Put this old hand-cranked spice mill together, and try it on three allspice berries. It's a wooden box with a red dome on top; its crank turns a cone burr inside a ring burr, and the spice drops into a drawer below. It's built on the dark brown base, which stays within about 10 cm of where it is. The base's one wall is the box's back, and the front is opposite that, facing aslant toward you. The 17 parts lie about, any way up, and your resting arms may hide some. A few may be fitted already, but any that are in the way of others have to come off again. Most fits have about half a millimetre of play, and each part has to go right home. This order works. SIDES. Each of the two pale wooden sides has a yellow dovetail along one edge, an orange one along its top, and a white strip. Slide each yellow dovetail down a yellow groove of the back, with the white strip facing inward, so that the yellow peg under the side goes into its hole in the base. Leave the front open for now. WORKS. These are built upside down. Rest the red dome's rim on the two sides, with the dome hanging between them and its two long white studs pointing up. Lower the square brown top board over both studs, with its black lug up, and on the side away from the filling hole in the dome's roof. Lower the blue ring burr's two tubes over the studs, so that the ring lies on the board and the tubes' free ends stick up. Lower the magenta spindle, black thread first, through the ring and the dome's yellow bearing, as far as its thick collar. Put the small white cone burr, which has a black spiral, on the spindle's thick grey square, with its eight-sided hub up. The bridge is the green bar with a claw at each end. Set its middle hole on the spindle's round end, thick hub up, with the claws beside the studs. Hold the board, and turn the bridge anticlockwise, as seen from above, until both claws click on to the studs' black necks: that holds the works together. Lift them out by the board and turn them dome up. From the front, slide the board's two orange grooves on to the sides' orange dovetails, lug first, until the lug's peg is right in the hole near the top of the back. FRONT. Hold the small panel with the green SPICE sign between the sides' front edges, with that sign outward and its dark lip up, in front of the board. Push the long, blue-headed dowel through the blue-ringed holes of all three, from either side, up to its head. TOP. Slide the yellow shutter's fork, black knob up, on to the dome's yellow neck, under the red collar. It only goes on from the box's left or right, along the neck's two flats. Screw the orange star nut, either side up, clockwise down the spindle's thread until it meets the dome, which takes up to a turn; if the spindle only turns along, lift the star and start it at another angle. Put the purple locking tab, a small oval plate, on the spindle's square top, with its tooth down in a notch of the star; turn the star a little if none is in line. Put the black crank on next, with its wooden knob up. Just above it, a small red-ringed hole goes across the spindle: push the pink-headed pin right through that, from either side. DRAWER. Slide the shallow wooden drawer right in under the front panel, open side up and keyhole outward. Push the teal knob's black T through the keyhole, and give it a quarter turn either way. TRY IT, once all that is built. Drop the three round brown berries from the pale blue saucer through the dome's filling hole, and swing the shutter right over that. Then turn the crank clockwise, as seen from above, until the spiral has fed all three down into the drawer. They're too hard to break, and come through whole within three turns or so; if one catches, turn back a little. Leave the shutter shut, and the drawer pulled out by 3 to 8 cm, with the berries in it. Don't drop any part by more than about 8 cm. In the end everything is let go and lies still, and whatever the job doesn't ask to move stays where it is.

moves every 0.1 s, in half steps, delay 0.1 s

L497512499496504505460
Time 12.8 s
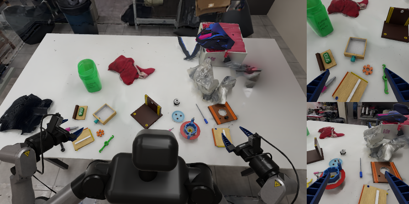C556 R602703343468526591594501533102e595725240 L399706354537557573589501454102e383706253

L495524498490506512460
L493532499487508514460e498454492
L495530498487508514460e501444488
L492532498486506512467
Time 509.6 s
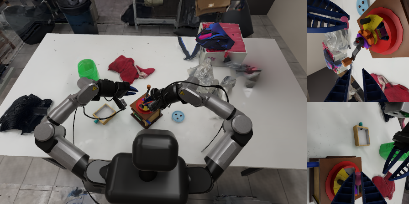C556 R490705386428568514448433554010e592668334 L479701404575558532442581491020e389677330

R492504498516488496490 L495506503492500489500
R493506499519486492490 L494504501491500487500
R492508498517486493490 L492508502491498487500
R492508498515486494490 L493504504493498486500
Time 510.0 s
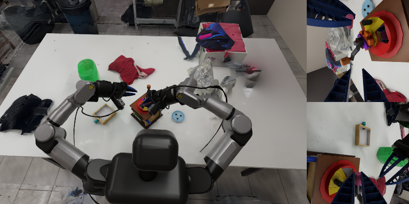C556 R488706385429569516441430540010e592668334 L477703404580553528449585485020e388681330

R493508499515488494490 L493504504493500488500
R495510498513490495490 L493506504492500489500
R495510498513490495490 L495506503492500489500
R496510500510492497490 L496506502494500492500
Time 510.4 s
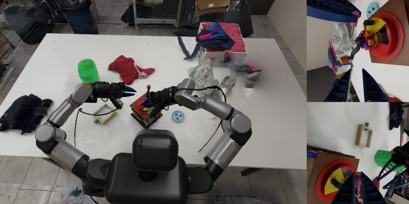C556 R487707385430570517436429529010e591668335 L476704405584548526456588481020e387683329

R497512499505494497490e499514507 L498504501494500494500
R498514501e499514507 L500502500496500493500
R497512499502496499490 L498502501496500493500
R498512501504496498490 L496502502495500496500
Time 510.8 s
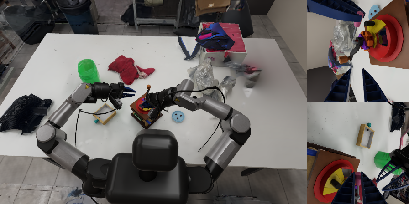C556 R487709384431570518433429522010e591670336 L476705405586544524461589478020e387685329

R498512501504496498490 L498502501495500496500
R497512499504496498490 L500502500496500493500
R500512500504498498490 L498502501496500493500
R500508500
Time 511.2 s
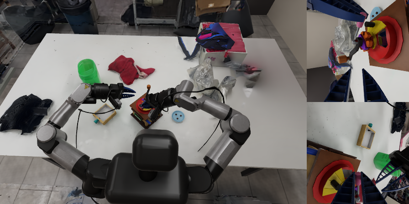C556 R486711384431571518432429518010e591670336 L475706405588542523464590475020e387686330

R500506500
R501504502
R501504502
R501504502
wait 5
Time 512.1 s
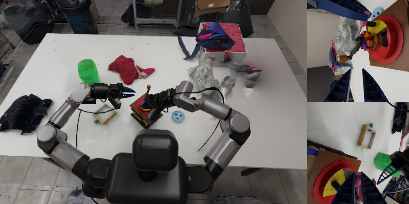C556 R486711384432571518431429518010e591670336 L475706406588541523465590474020e387687330

R500502500
R501504502498502501490
R500504504
R502502508
R503500510
R502500508
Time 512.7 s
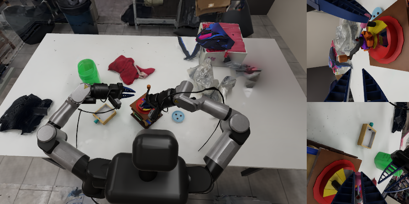C556 R487712385432571519432429519010e591671336 L475706406588541523465590474020e387687330

R501500506
R502500508
R502500508
R502500508
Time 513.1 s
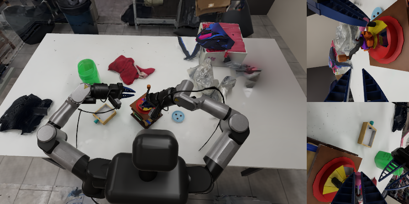C556 R487712387432571519432429519010e591671337 L475706406588541523465590474020e387687330

R502500508
R500498509
R502500508
R502500508
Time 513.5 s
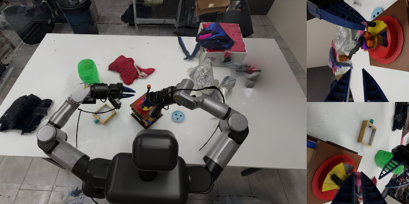C556 R488712389432571519432429519010e590671337 L475706406588541523465590474020e387687330

R502500508
R502500508
R501500506
R501500506
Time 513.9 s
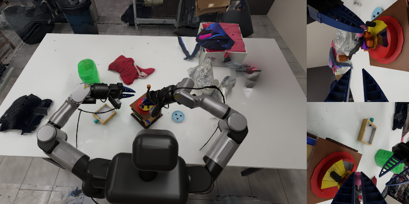C556 R488712391432571519432429519010e590672338 L475706406588541523465590474020e387687330

R502500508
R502500508
R502500508
R501500506
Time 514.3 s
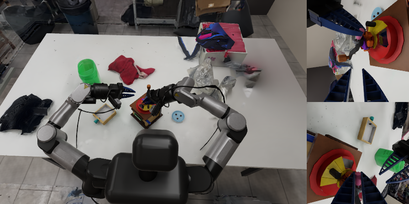C556 R488712393432571519432429519010e589672338 L475706406588541523465590474020e387687330

R501500506
R502500504
R500500500
hold
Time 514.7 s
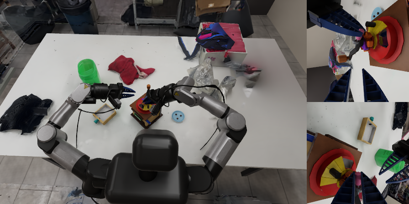C556 R488712393432571518432429519010e589672338 L475706406588541523465590474020e387687330

hold
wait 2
R501500502500500500514
R501500502500500500508
R500500500500500500505
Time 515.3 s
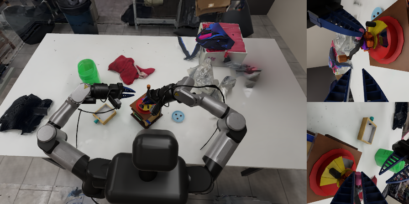C556 R488712393432571518432429519015e589672338 L475706406588541523465590474020e387687330

hold
hold
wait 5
R504494498 L490506498505502504522
R508490498 L479512500509504509522
